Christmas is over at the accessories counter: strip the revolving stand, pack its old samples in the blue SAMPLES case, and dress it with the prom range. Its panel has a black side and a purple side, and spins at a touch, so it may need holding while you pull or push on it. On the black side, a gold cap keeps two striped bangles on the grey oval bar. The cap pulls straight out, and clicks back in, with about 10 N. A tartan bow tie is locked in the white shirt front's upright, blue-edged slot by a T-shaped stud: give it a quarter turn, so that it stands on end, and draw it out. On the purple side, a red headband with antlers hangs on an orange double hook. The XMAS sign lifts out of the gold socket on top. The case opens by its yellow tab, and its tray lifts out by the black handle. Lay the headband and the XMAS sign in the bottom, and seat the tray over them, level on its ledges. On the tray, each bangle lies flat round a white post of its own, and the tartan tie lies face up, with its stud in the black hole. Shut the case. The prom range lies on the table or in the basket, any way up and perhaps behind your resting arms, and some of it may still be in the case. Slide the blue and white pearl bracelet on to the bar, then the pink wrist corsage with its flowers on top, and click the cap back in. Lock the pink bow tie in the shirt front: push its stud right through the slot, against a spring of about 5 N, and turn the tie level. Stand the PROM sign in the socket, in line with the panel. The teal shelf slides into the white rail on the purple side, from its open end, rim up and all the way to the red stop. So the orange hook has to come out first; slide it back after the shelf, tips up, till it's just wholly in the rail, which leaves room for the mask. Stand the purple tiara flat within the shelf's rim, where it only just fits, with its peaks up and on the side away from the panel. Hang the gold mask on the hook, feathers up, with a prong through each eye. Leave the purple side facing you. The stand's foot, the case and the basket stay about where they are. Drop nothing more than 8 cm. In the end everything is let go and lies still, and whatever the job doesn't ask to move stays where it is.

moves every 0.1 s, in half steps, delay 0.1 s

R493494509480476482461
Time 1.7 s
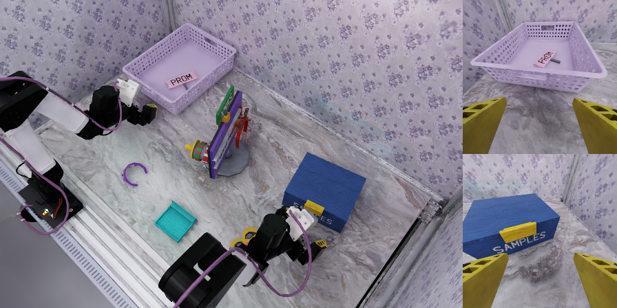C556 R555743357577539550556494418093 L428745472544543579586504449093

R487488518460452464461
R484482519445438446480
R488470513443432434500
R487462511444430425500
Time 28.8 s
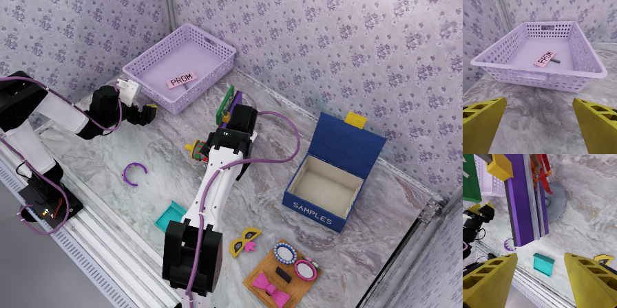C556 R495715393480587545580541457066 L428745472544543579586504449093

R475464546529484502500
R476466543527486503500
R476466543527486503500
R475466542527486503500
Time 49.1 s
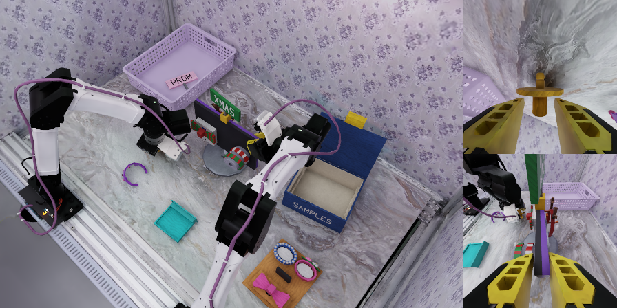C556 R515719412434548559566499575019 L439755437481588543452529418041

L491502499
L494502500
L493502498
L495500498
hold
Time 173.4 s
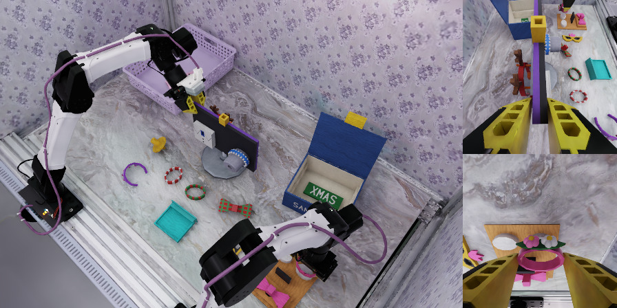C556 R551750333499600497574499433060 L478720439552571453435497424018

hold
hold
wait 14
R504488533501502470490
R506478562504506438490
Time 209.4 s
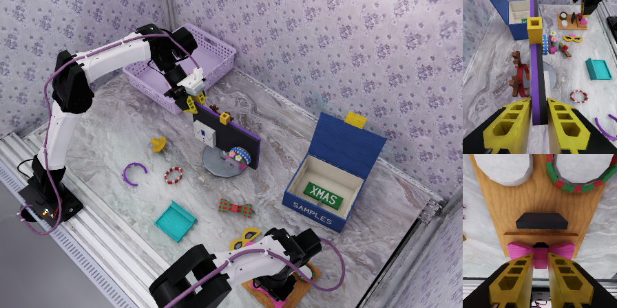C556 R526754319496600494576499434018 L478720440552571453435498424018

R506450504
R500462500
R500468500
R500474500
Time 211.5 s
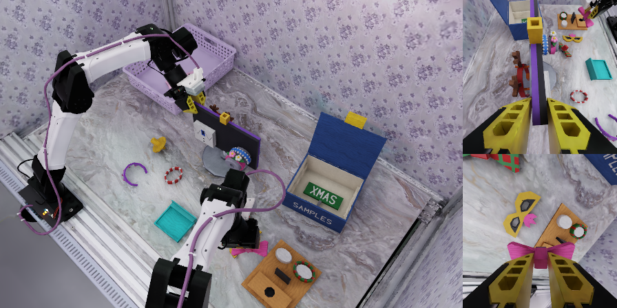C556 R511739346537593498593463490018 L478720440552571453435498424018

R447452670532438426490
R443452676539440429490
R435452679543446432490
R429452679545450434490
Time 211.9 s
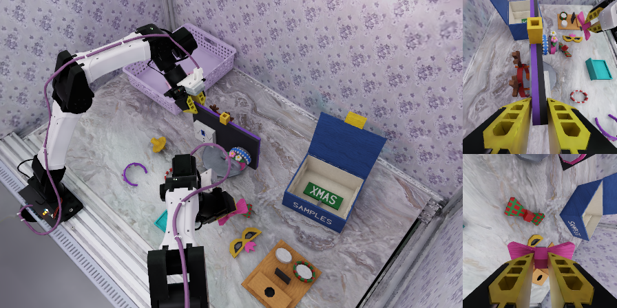C556 R499735368558577526576437519018 L478720440552571453435498424018

R422450682548454435490
R417448681551458438490
R416452673548460441490
R416454662547464444490
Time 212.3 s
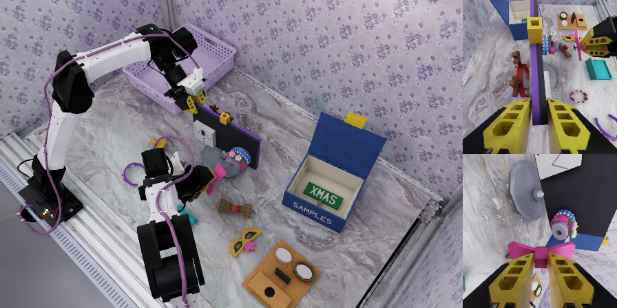C556 R486734392564555554548417529018 L478720440552571453435498424018

R422466639541468450490
R429476621535472457490
R455480601528480468490
R476482588526488477490
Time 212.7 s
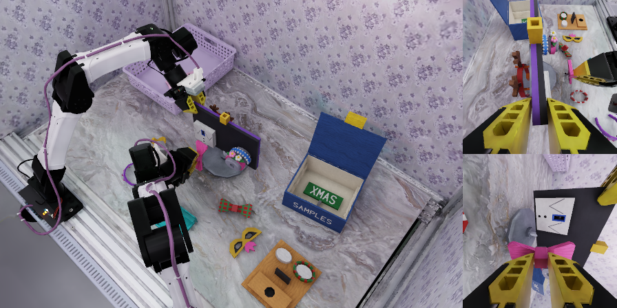C556 R475737414560534573518406529018 L478720440552571453435498424018

R496476568525498486490
R507476553524502495490
R513480534519504499490
R510484520518504502490
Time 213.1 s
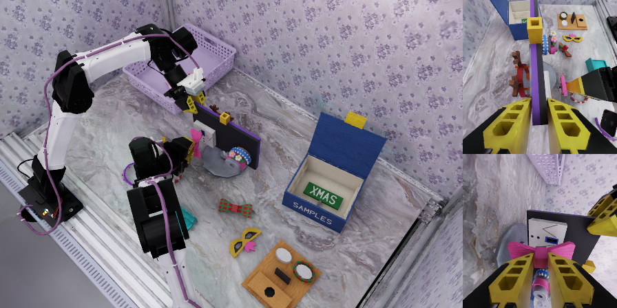C556 R474736421559528576511404526018 L478720440552571453435498424018

R501492515516502502490
R496496512514502503490
R495498510514502503490
R495498510515502505490
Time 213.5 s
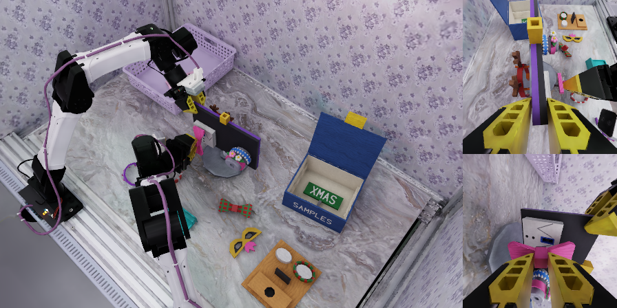C556 R475735422560526576510404525018 L478720440552571453435498424018

R495496508514502503490
R497490508512502504490
R498486505512502504490
R499486503508502503490
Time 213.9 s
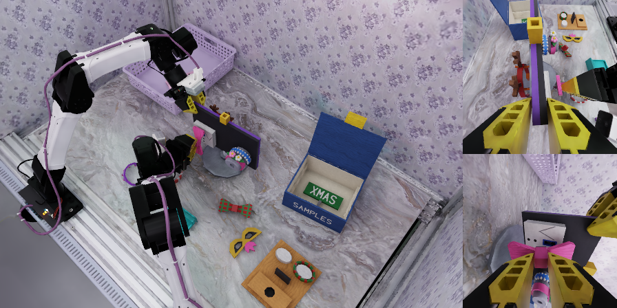C556 R475736423560524576511403522018 L478720440552571453435498424018

R498492501
R499496498
hold
hold
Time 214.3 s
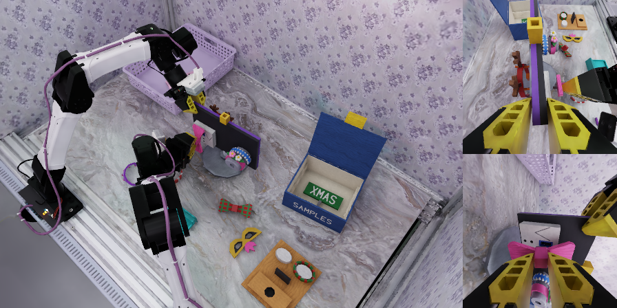C556 R475735424560523577512403520018 L478720440552571453435498424018

hold
hold
hold
hold
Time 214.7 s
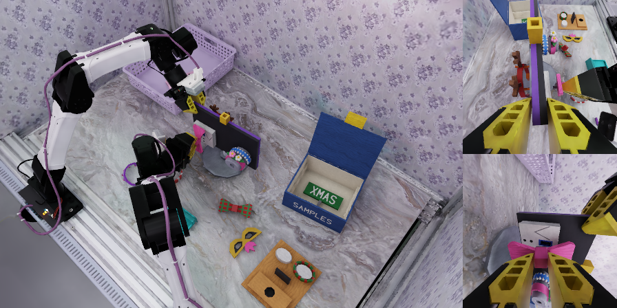C556 R475734424560523576513403519018 L478720440552571453435498424018

R504500505
R508498510
R505498509
R505502507
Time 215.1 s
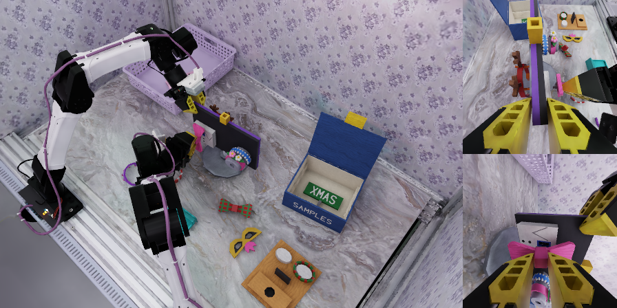C556 R475733424560522577513402518018 L478720440552571453435498424018

R505508502
R507510502
R507510502
R507510502
R505510502
R501510502
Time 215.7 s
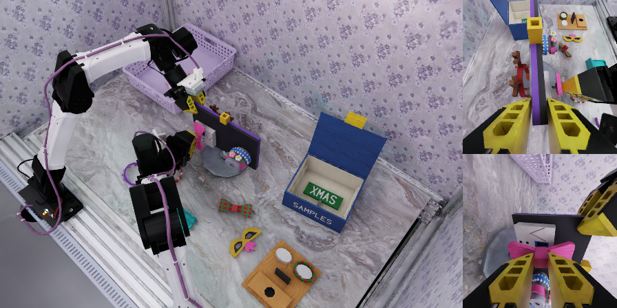C556 R475733425561522576514402517018 L478720440552571453435498424018

R498508501
R496506501
R496506501
R496504501
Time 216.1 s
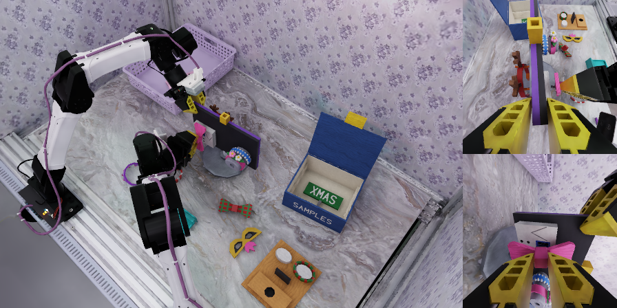C556 R476734425561523576513403519018 L478720440552571453435498424018

hold
hold
hold
hold
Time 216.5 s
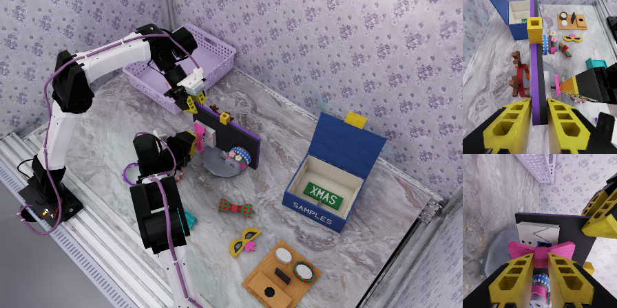C556 R475734425560523576513403519018 L478720440552571453435498424018

R505498507
R511498513
R511500513
R509500507
R503500503
hold
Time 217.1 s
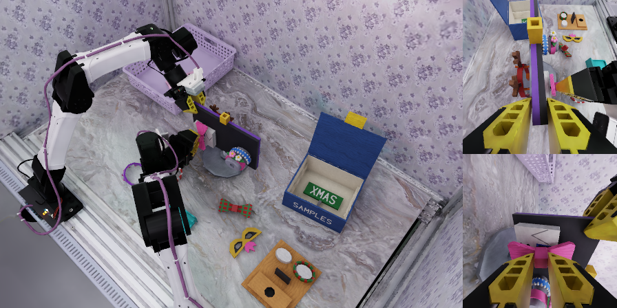C556 R477734426560523576513403520018 L478720440552571453435498424018

hold
R501492504508500499490
R502484506514502497490
R502482506518502497490 L499500498
R503480503518502497490
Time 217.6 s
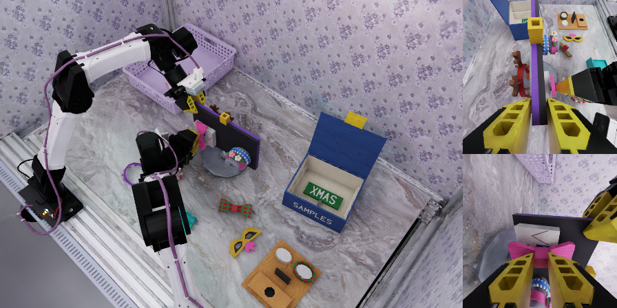C556 R477734427560522577511402519018 L478720440553571454435498424018

R503474503523502498490 L496500495
R505470502525502497490 L493500492
R504470500526502496490 L492500490494500502500
R506470500526502496490 L491500488493502503500
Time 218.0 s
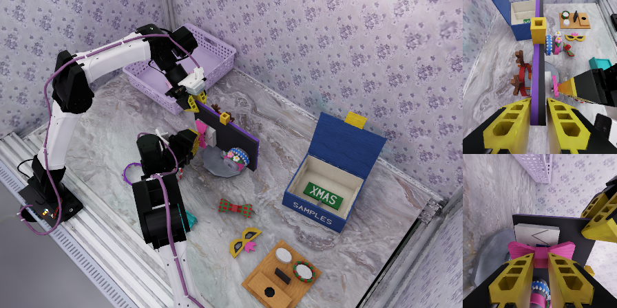C556 R477734428561517577508401515018 L479720441554571455435501424018

R506470498528502496490 L489500487493502505500
R507468497528502496490 L488500485491502505500
R508468499529502497490 L489500483491502505500
R510468498529502497490 L487500483491502505500
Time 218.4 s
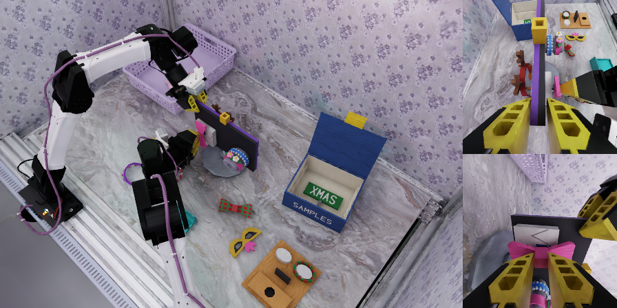C556 R477735428562511578504401511018 L479720441554571455435501424018

R510476498525500497490 L487500482490502506500
R512486498522500496490 L486500480490502506500
R517484500519500499490 L484500476488502507500
R522484502515502501490 L486500473486502508500
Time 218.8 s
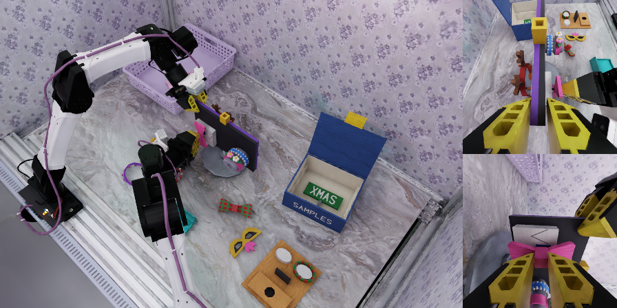C556 R477735428563504578500400505018 L479720441554571455435501424018

R526484505511502502490 L482500470486504508500
R531486508510502503490 L483500466485504510500
R535486508510502503490 L481500462483504511500
R540484510511504502490 L481500460483504511500
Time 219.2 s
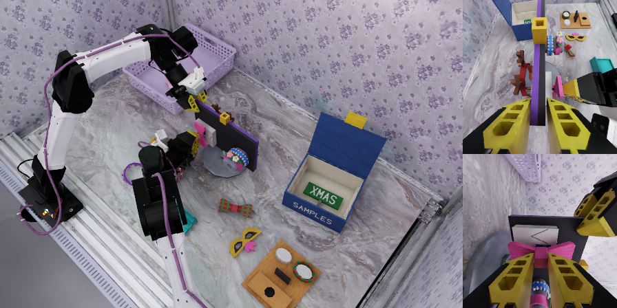C556 R477735428563503578499400504018 L479720441554571455435501424018

R538486511511504502490 L481500460483504511500
R538486511512504504490 L481500460483504511500
R538488511510504503490 L481500460483504511500
R538488511508504503490 L481500460483504511500
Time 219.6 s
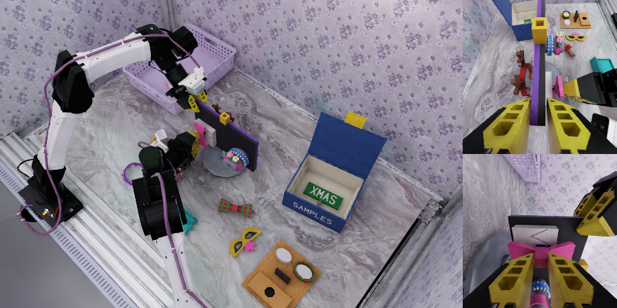C556 R477735428563502578499400503018 L479720441554571455435501424018

R538488511508502503490 L481500460483504511500
R538488509508504503490 L481500460483504511500
R538488509508504503490 L481500460483504511500
R538488511508504503490 L481500460483504511500
R538488509508502503490 L481500460483504511500
R538488511508504503490 L481500460483504511500
R538488511508504503490 L481500460483504511500
R538488509508502503490 L481500460483504511500
R533498507500504506490 L483500466485504510500
R527508505491504510490 L483500472486502509500
R522510502488504513490 L484500476488502507500
R519508499483504513490 L484500480490502506500
R518502495483504513490 L485500484490502506500
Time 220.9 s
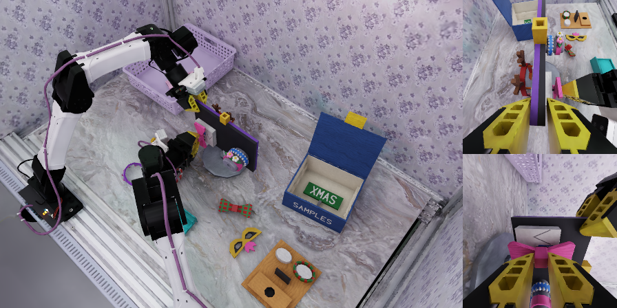C556 R476736428563505578502400505018 L479720441554571455435501424018

R514500492482504513490 L487500488491500505500
R508490493487504511490 L488500490493500505500
R504478494492502512490 L488500492493500505500
R504472494497502510490 L488500492493500505500
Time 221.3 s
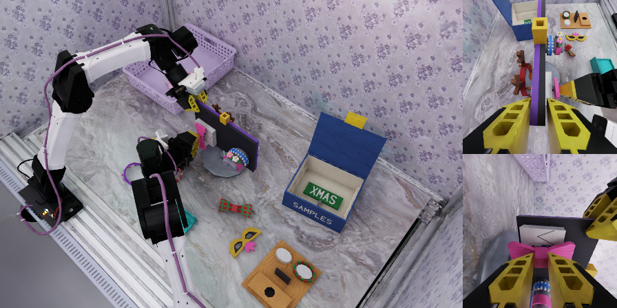C556 R476737428563514576507401512018 L479720441554571455435501424018

R504470494501502508490 L489500489493500505500
R503468497505502507490 L489500489495500504500
R503464497507502506490 L490500491495500504500
R503464497507500506490 L491500493
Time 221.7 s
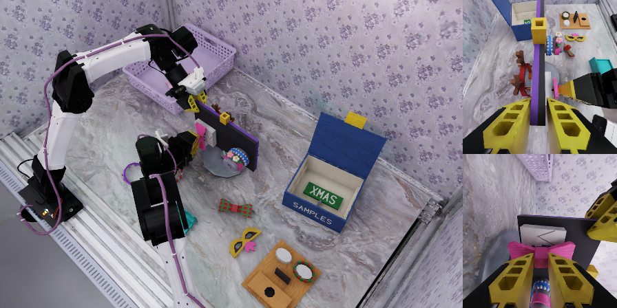C556 R476737427563517576508401515018 L479720441554571455435500424018

R504464499507500506490 L492500495
R504466499507500506490 L492500495
R504464499508500505490 L493500494
R504464499508500505490 L493500494
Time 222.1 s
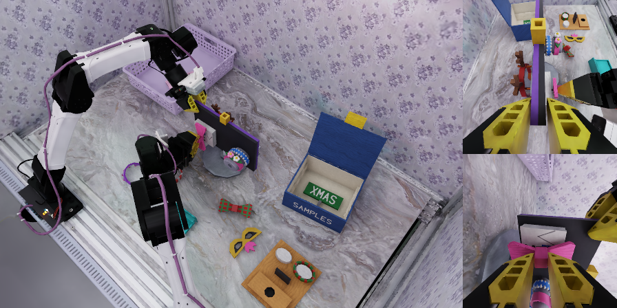C556 R476737427563517576508402516018 L479720441554571454435500424018

R504464499509500507490 L493500494
R504464499509500507490 L494500496
R504464499508500505490 L492500497
R504464499508500505490 L492500497
R504464499508500505490 L494500496
R500470494507500506490 L494500496
R496476489507498506490 L494500496
R495484481503498507490 L494500496
R492492473498496507490 L494500496
R490490468497496508490 L496500500
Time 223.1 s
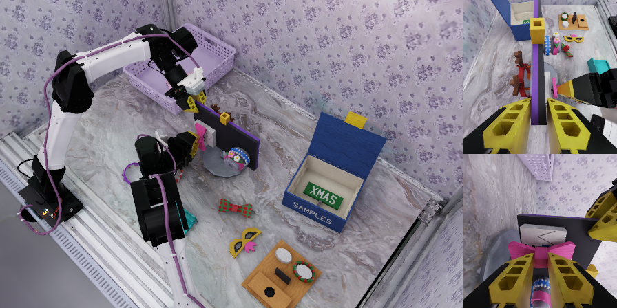C556 R476737427563518576509402516018 L478720440553571453435498424018

R488488468497498508490
R484478470499498509490 L507498506505500496500
R483462472504498509490 L507498508505500496500
R483458477507498508490 L507498508505500496500
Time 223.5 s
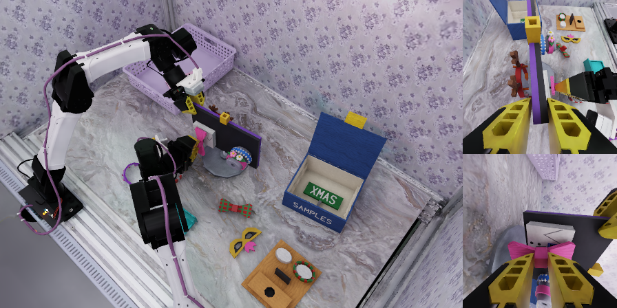C556 R476739424563522575510403520018 L477720439552571452435495424018

R484462480507498508490 L505498509505500496500
R487472483507498506490 L507498508505500496500
R490476485506498504490 L507498508505500496500
R493474488506498504490 L507498506
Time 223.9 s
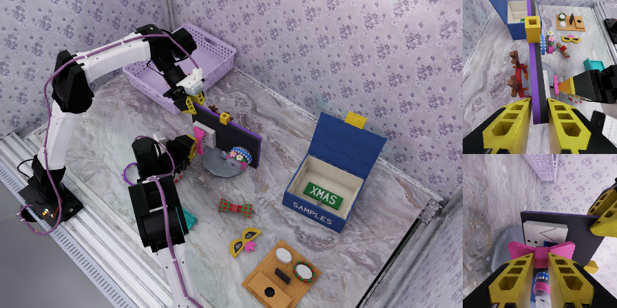C556 R475737424562523575511403520018 L477720439552571452435495424018

R496474491506498504490 L507498506
R499474498507498506490 L507498506
R503476501506500504490 L507498506
R506476504506500504490 L505498507
